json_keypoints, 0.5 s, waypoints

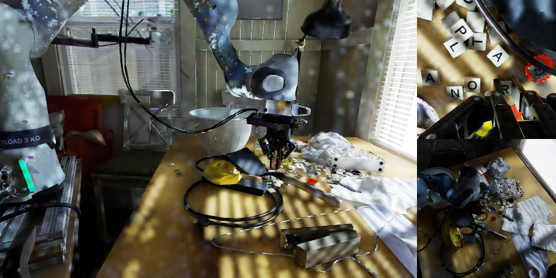R 680 -57 13, 0 0 -100, -41 91 0, 17. Camera 151 -671 315, 40 88 -27, 91 -42 1
{"arm": {"points": [680.1, -57.1, 133.0, 687.8, -74.1, 13.0, 672.4, -40.1, 13.0]}}

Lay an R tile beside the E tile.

{"arm": {"points": [678.3, -57.8, 141.5, 682.3, -67.4, 21.5, 674.0, -49.1, 21.5]}}
